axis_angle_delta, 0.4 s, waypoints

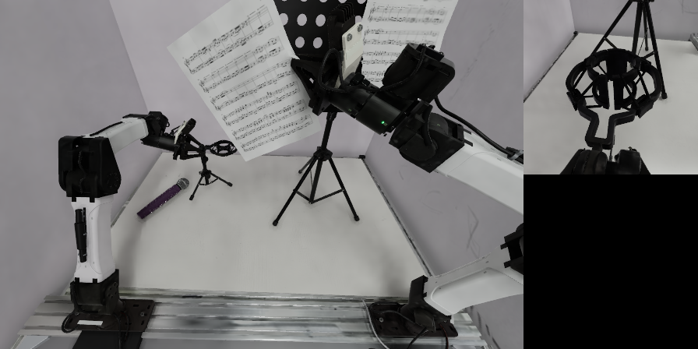R 258 -53 581, 61 74 28, -64 67 -37, 9. L 470 233 230, 10 -93 -35, -99 -11 1, 35. Camera -169 14 676, 76 -1 -66, 1 -100 2

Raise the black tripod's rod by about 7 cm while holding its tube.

right position: 0.4 -1.7 7.6; rotation: 0.94 -0.29 0.16 8.4; gripper: 0.0
left position: 0.0 0.0 -0.2; rotation: -0.27 0.92 0.27 0.2; gripper: 0.0
